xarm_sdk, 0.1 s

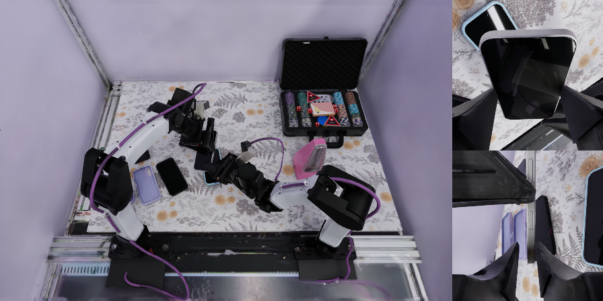R 248 74 131, 72 66 -21, 21 -50 -84, 20. L 316 94 143, 20 -49 -85, -30 -86 42, 71. Camera -171 6 965, 50 1 -87, 1 -100 -1
right.set_servo_cartesian([247.8, 74.1, 130.7, -103.9, -29.9, -40.2])
right.set_gripper_position(198)
left.set_servo_cartesian([316.0, 94.3, 143.3, 153.7, -18.6, -10.6])
left.set_gripper_position(697)

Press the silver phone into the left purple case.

right.set_servo_cartesian([248.2, 74.7, 129.2, -104.7, -30.0, -39.8])
right.set_gripper_position(219)
left.set_servo_cartesian([316.0, 92.5, 147.3, 153.0, -19.1, -10.7])
left.set_gripper_position(292)
